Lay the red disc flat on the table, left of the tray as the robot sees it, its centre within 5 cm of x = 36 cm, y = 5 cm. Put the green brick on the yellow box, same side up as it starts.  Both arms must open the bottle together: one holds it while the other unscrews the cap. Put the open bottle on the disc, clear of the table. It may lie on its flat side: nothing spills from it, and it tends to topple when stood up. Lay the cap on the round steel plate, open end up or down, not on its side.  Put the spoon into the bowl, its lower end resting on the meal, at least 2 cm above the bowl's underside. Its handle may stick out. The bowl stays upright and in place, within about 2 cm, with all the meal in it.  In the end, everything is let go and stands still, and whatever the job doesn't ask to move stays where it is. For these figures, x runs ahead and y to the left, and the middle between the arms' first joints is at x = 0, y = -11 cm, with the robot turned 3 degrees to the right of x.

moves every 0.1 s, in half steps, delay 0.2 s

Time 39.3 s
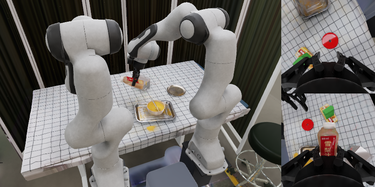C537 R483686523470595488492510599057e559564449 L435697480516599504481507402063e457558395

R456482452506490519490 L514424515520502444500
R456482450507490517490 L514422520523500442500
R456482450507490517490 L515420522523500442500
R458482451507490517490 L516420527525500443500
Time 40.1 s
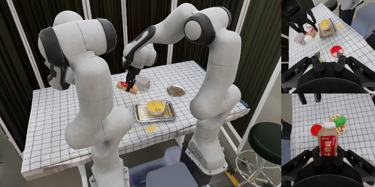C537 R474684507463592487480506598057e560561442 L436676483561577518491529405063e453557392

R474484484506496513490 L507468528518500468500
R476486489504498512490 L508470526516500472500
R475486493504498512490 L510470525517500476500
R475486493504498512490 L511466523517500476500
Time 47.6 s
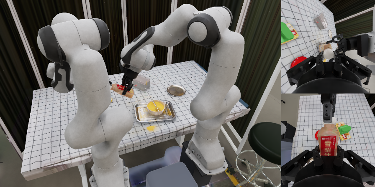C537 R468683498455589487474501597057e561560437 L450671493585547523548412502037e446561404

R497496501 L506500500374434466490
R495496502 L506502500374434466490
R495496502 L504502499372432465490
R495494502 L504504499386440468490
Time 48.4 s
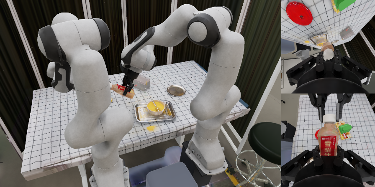C537 R469684498456589487474502597057e561560437 L451670493585547523488475596037e447561403

R495494502 L481490493487496495490
R496494501 L479488493489498496490
R494494500 L483492494491500497490
R494494498 L483492494490502499490
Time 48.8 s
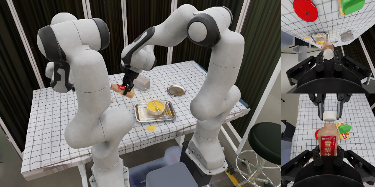C537 R469683498456589488473500596057e561560437 L449669493585547524481484597037e446560403

R496496499 L481494493490502499490
R496496499 L477494492490504499490
L476494491490504499490
L476496489487504500490
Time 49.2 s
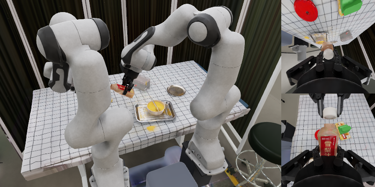C537 R469683498455588488474500596057e561560437 L447667493585546526480484597037e446560402

L480498491487504500490
L484500490487504500490
L488502492490504499490
L488504492490504499490
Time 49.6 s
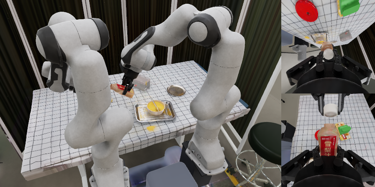C537 R468683498455588488474500596057e561560437 L446666492585546526479484597037e446560402

L488504492490504499490
L488504492490504499490
L489504496492504499490
L494506500494502500490
L499508504
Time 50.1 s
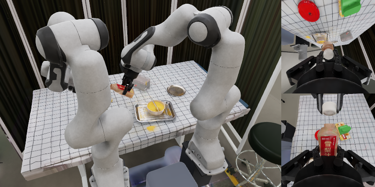C537 R468683498455588488474500596057e561560437 L445666491585546524480486597037e446560402

L502510505
L502510505
L501508504
L499504502
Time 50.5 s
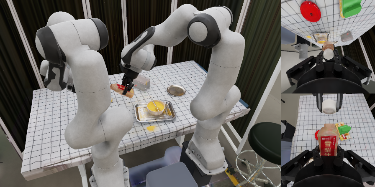C537 R469683498455588488474500596057e561560437 L444666491585547522481488597037e446560402

L497500501
hold
hold
hold
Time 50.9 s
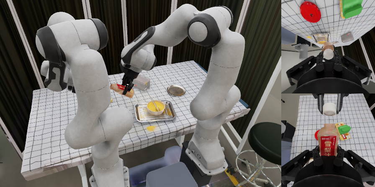C537 R469683498455588488474500596057e561560437 L444667492586547522481489598037e445561403

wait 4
R483514483503500491490 L483496507496500516490
R467528469505500480490 L464494517494500530490
R451544453509500469490 L450490527489500543490
R439554444511500464490 L445484535488498551490
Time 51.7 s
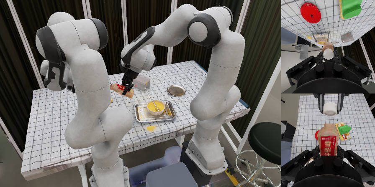C537 R468683497456589488474500596057e560560437 L443667492584549521482489598037e445561403

R429562443513498462490 L446480538487498553490
R427564444513498462490 L449480537487496553490
R428566451513500462490 L449484535487496553490
R431568456513500464490 L447488534488496551490
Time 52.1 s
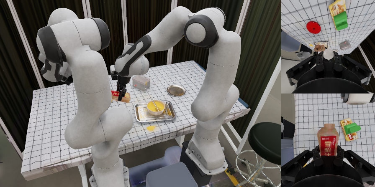C537 R461688487473596492474501596057e556562438 L434666496570569516485492599037e447560401

R440576466510500465490 L447488534490498552490
R448584473511498468490 L447488536490498552490
R462586487509498476490 L449488537490498552490
R472586496509498482490 L450486537489496549490
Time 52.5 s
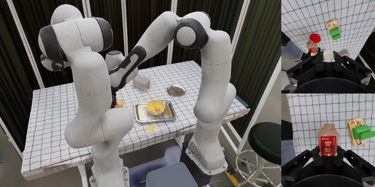C537 R452696478490599496474501597057e546567442 L424664500549586511488495599037e450559400

R485564507507498487490 L468490529494496534490
R493552513507498492490 L470492530496496530490
R495540513508498494490 L469498527496498530490
R496534511508498494490 L467500526493498531490
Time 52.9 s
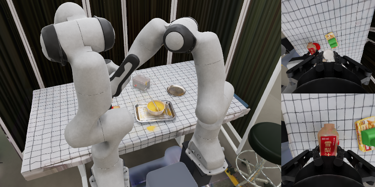C537 R448707475498600497474503597057e537572446 L417662504528596506489497599037e451559400

R495526509510498497490 L480502525496498522490
R494526506510496497490 L486504527498496518490
R494526506509496499490 L484506526498496516490
R495526507509496499490 L482508526496496518490
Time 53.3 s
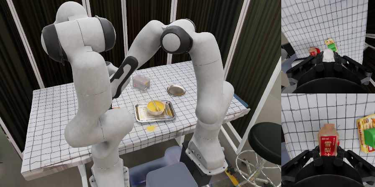C537 R448710476499600496475503597057e535574447 L412661505515599503489499599037e451559401

R495528509509498499490 L484506526496498516490
R495528509507498498490 L486506527496498516490
R495528507508498496490 L488506528498498516490
R495526507508496496490 L491508526499498515490
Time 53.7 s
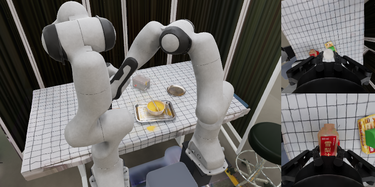C537 R448712476499600497475503597057e534575448 L409660506507600500489500599037e451560402

R494522506509496499490 L498508523499498508490
R494518506509496499490 L501508520
R495514507509496499490 L502508518
R495514507509496499490 L503508516
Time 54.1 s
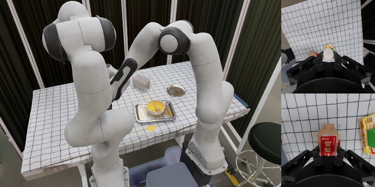C537 R448714476499600496475503597057e533576448 L407660508501600499489501599037e451560403

R495514507510496497528 L503508514
R496512505507498498528 L504508512
R497512503504498499528 L501506509
R499512502501500498521 L498504506
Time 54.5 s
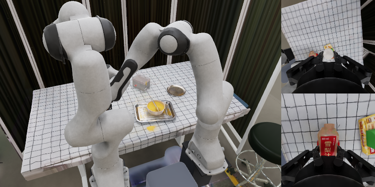C537 R448714476500600499474501596061e533576448 L407660509501600499488501599037e451560404

R504512501501500498508 L496500501
R504508501 L496498499
hold
hold
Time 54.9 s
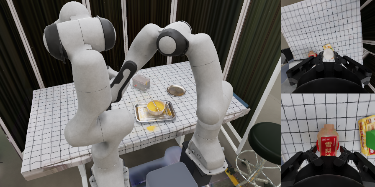C537 R447715477500600501473499596085e531577448 L407661510500600499488501599037e450561405

R501496498
R501496498
R501496498
R501496498
R501496498
R503496499
hold
R503498499
hold
hold
R503498499
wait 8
R503500497
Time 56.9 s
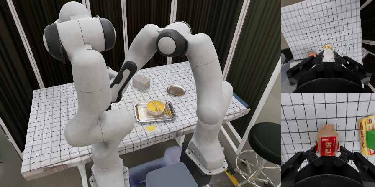C537 R447716477500600501473499596085e531577448 L407661510500600499488501599037e450560405

R503500497 L501502496
R503476497 L501502496
R503454497
R513426500498502499500
R520408503497504501500
R525412502497506501500
R545420504497512503500 L518504504502504501490
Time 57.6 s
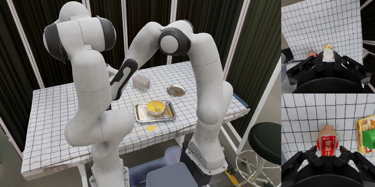C537 R447710477501600502473499596085e534575446 L407661510500600499488501599037e451560405

R561430503495514502500 L536508506502506501490
R573436503493518502500 L554512511502510501490
R559456500493514502500 L547510511502508501490
R559454500494514504500 L549510511502510501490
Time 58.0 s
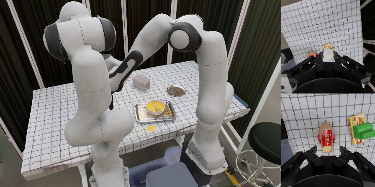C537 R453697479501600503477497597085e542568442 L409662510500600499489501599037e451560404

R561452501494516504500 L549510511502508501490
R570446502494518504500 L555510513502510501490
R557456501495514502500 L545508512502508501490
R561452503494514504500 L547508512502508501490
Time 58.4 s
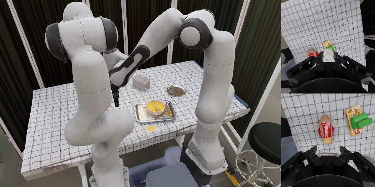C537 R462690481501600503484498599085e551563437 L417663511500600499494501600037e452560404

R563448503494516504500 L549510511502508501490
R570444506494518504500 L555512513502508501490
R556454505494514504500 L545510510502506501490
R557452506496514505500 L547510511502506501490
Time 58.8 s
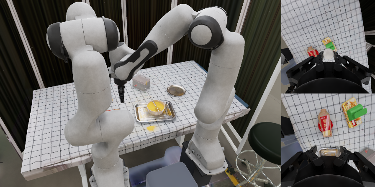C537 R471683483502600503492498600085e559560432 L424665512500600500499500600037e454560404

R560450504494516504500 L549510511502506501490
R568444505494518504500 L557510514502506501490
R554456504494514506500 L547508512
R554452504495514507500 L548510513502504501490
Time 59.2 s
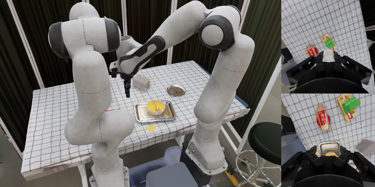C537 R480675485503600503499497600085e567558426 L430666513500600500505500600037e455560404

R559450502495516507500 L550510514502506501490
R564444504495518507500 L557512514502506501490
R551456501495514507500 L545510512
R552452502495514507500 L548512513502504501490
